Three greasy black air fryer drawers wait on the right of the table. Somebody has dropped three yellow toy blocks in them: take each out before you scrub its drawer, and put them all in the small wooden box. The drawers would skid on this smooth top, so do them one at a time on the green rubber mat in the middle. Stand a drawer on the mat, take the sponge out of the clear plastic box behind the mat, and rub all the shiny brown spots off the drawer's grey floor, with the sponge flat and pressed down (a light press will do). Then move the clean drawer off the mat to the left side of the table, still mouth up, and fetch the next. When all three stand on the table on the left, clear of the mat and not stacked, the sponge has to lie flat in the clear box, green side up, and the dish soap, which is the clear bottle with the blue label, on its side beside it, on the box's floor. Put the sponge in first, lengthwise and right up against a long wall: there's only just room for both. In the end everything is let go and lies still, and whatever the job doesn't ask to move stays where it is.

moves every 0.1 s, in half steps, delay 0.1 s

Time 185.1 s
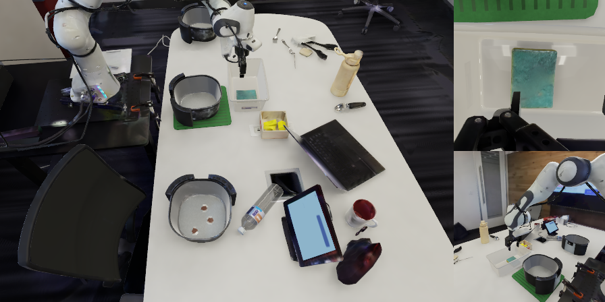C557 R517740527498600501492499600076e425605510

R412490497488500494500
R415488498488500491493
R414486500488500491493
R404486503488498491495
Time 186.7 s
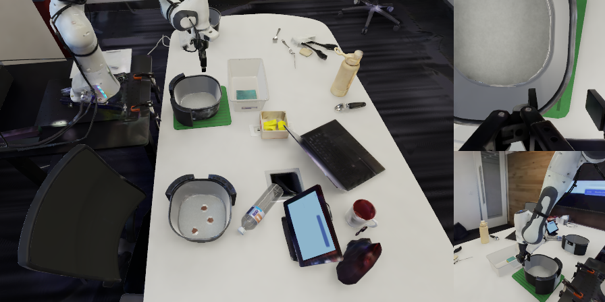C557 R469740535499599487482513598046e403585517

R442490507497500492500
R451490508498500491500
R468488504498500491500
R477490503498500491500
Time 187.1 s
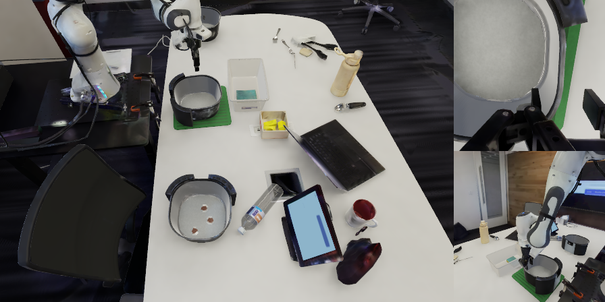C557 R462740536500599485481515597046e399583518

R481494502501502492500
R482496503501502492500
R481498505501502492500
R481498505500500493500
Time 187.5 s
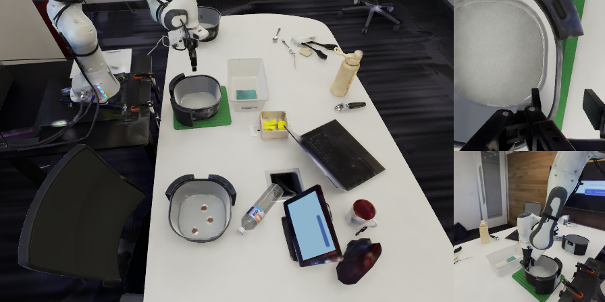C557 R459741536500599484480515597046e398582519

R482498506500500493500
R486498505501502492500
R492496503501502492500
R497494502501502492500
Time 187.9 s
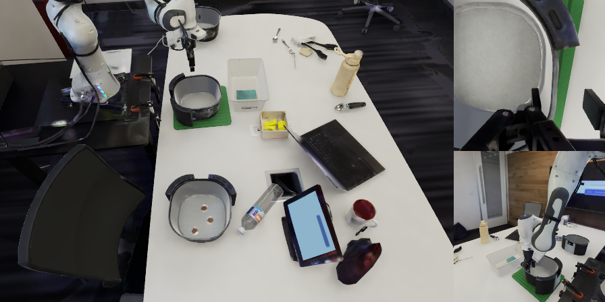C557 R456742537500599484480516597046e398582520

R500492503501502492500
R500492503501502492500
R500492503501502492500
R497492502501502494500
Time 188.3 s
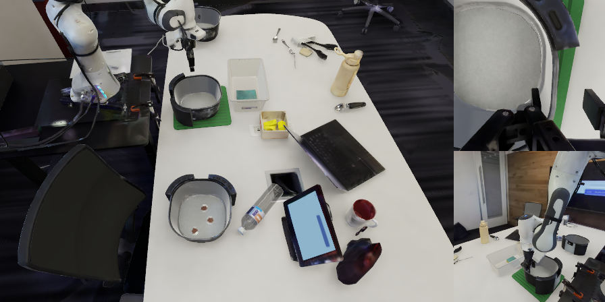C557 R456742537501599483480516597046e397582520

R497494502
R498494501
hold
hold
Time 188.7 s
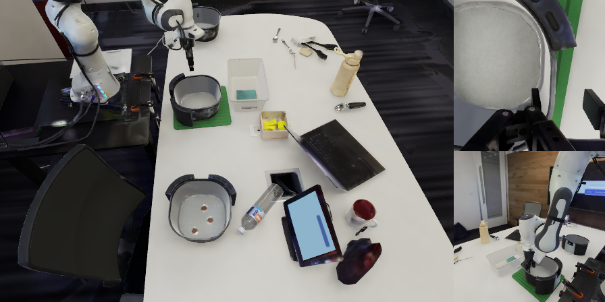C557 R456741537503599484481516597046e396582520

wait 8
R508522497500502500500
R511540494500506500500
R515570491500508500500
R520594487500510500500
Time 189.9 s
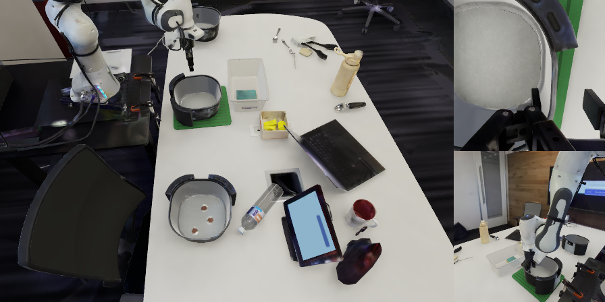C557 R455742536503599484482516597046e397583520

R523588490500508500500
R521596494500506500500
R519600498
R515582503
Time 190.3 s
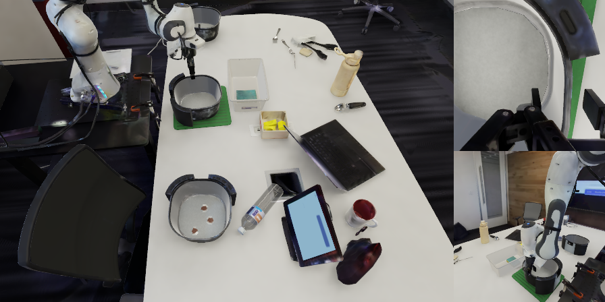C557 R457753533503598483483518597046e404590525

R512576503
R512568503503506500500
R512550506503506500500
R510536507503506500500
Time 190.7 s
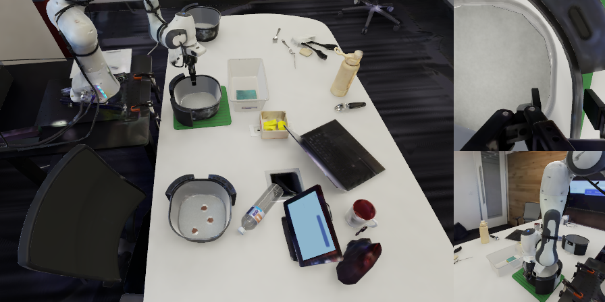C557 R457763532503598482484518597046e410597529

R510524510
R509516511
R509514511
R507512510
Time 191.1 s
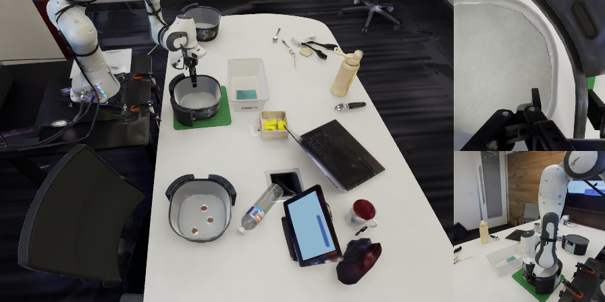C557 R458764532503598482484518597046e411599530

R505512506503502500460
R502510503501500502460
R503506500501500502460
R502502499501498502466
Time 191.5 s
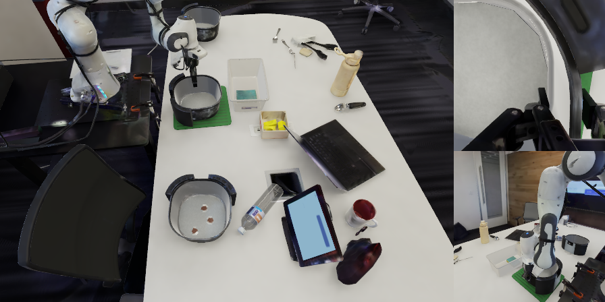C557 R458766533503599483487517598029e412600530

R502500499500498500476
R499498498500496500486
R499496498500498500494
R498496501500500500494
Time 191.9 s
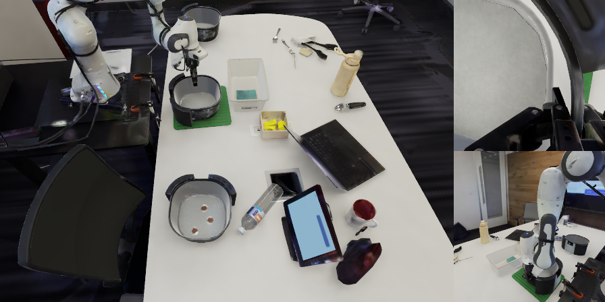C557 R459766533502599484486516598006e413601529

R498496501500500500494
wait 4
R498472501
R498448501
R498428501
R497408500
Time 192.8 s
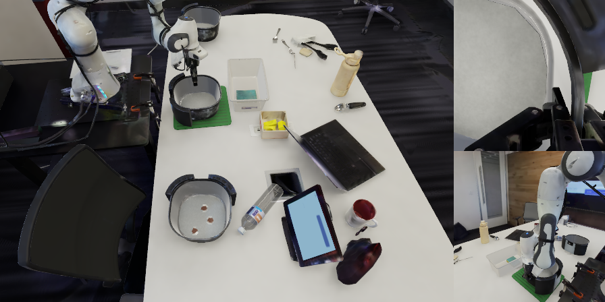C557 R459765533503599484486516598006e412600529

R492418493
R489432489
R486450485
R487464483495498504494
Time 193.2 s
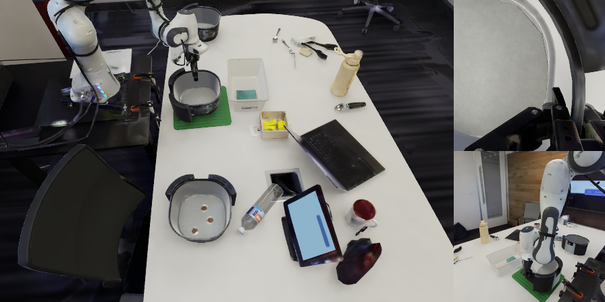C557 R460758535504599486486514598006e409595526

R488470484495498504494
R491472485495498504494
R495472486
R498476491
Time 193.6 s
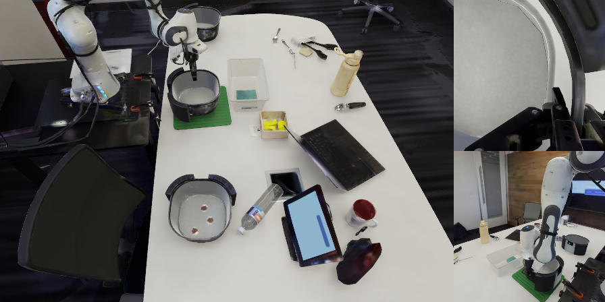C557 R458757534503599485486515598006e408593526

R499484496
R499494498
hold
R502506499
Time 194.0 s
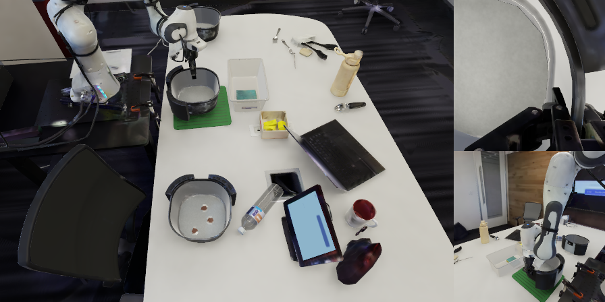C557 R458754533502599484486516598006e406590524

R504508499
R506506501
R506506501
R506506501
R506506501
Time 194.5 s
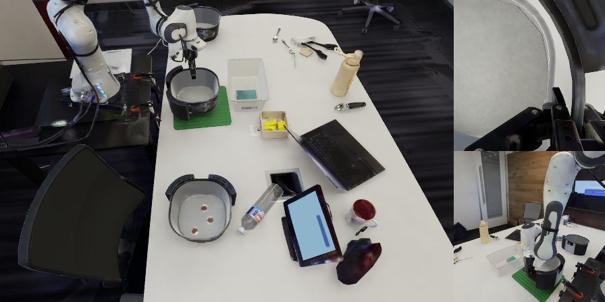C557 R458754533502599484485516598006e406590524

R506506501
R506506501
R507506502
R507504502
R505502504
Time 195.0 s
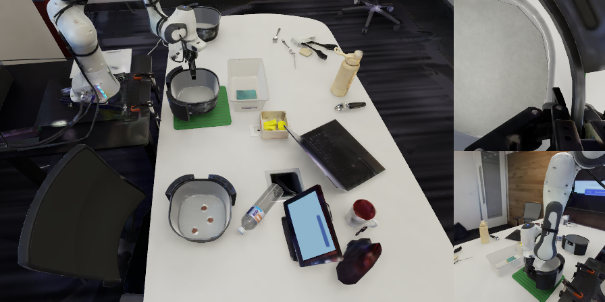C557 R458754533502599484485516597006e406591525

R504502502
hold
hold
hold
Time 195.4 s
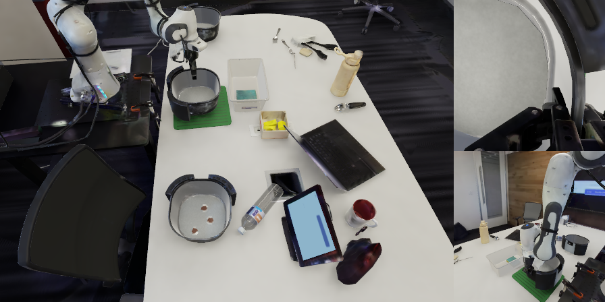C557 R458755533502599484485517597006e406591525

hold
R498474501
R498446501
R498400501
R494358499
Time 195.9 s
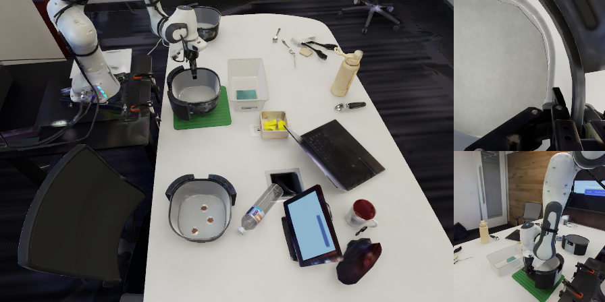C557 R459753533503599484485516598006e405590524

R490336503
R483328508501496502494
R486366534502484503494
R492408559502474503494
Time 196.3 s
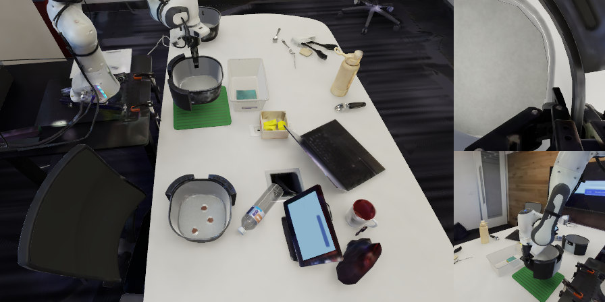C557 R463734534504599484486517598006e396580516

R494448565501470504494
R504476578500464507494
R519490587500462507494
R531494595500460507494
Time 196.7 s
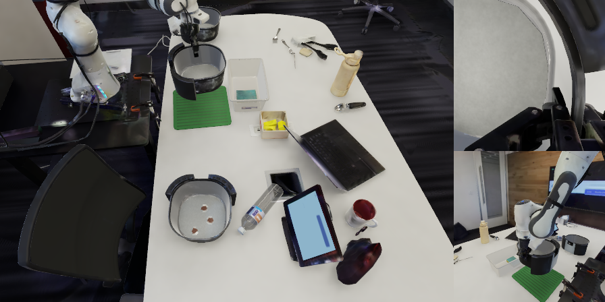C557 R463725542506599486474515595006e390576513

R538500602502460506494
R539502606502458506494
R539504606502458506494
R540504608500458507494
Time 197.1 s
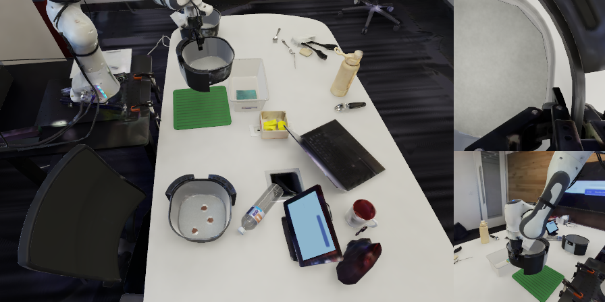C557 R469724557509599488455515588006e393579518

R540504608500460507494
R540504608502460506494
R542504609502460506494
R542504609502458506494
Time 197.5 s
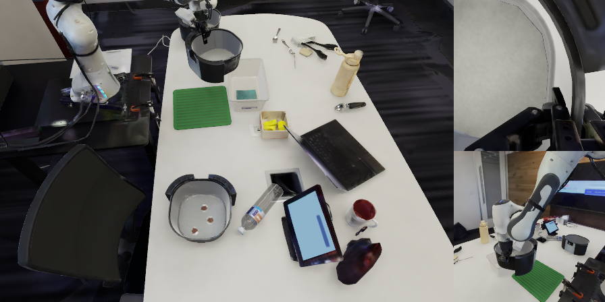C557 R475725570511599489439515578006e397584523

R540502608502460506494
R540502611501458504494
R540502611501458504494
R540502611501458504494
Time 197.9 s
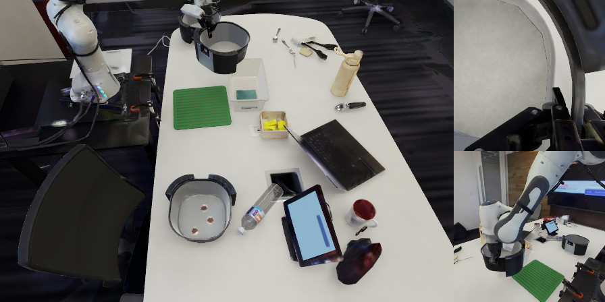C557 R481725583512599491426515566006e402589528

R543502611500458503494
R544502613500458503494
R546502611498458501494
R546504611498456501494
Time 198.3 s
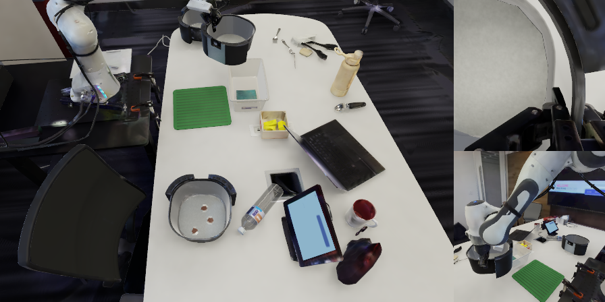C557 R485725595513599493417515553006e405595532

R547504613498456501494
R547504613500456500494
R546508616500456500494
R546512616499456498494
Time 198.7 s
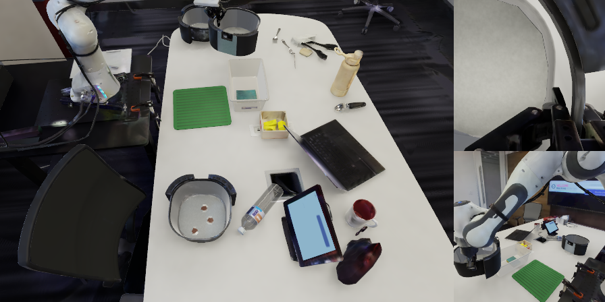C557 R491725608514599494408515537006e409603537

R542516607499460498494
R534542590500468500494
R526566573500474500494
R517562555500480500494
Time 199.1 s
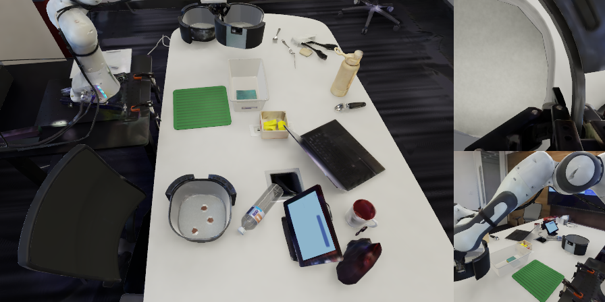C557 R497729620516599496404516521006e413615541

R510574543502486499494
R505580536502490499494
R504562535503490498494
R505568536505490496494
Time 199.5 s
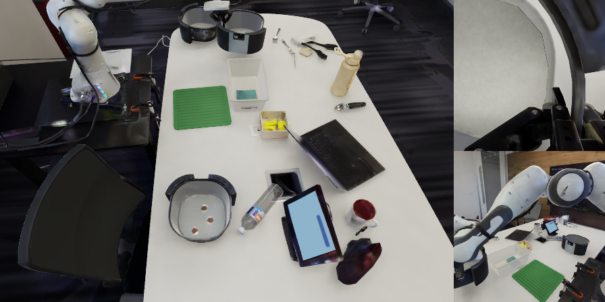C557 R497740620514599495403515519006e416623544

R505576536505490496494
R505560536505492496494
R504566535505492496494
R504564535505492496494
